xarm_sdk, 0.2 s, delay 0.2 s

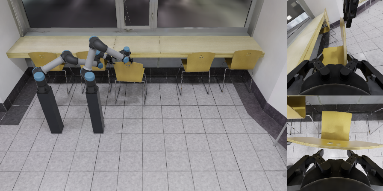R 481 -729 91, 30 -1 -95, -3 -100 0, 85. L 565 -542 82, 19 -80 -57, -92 5 -39, 85. Camera -2283 -935 1819, 77 0 -64, 0 -100 0
right.set_servo_cartesian([480.6, -728.7, 91.3, -179.9, -17.6, -1.5])
right.set_gripper_position(850)
left.set_servo_cartesian([564.9, -541.7, 82.0, -145.5, -46.4, -119.8])
left.set_gripper_position(849)

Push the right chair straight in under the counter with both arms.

right.set_servo_cartesian([514.6, -725.4, 90.7, -179.9, -17.6, -2.1])
left.set_servo_cartesian([601.3, -534.2, 80.4, -138.2, -45.3, -119.7])
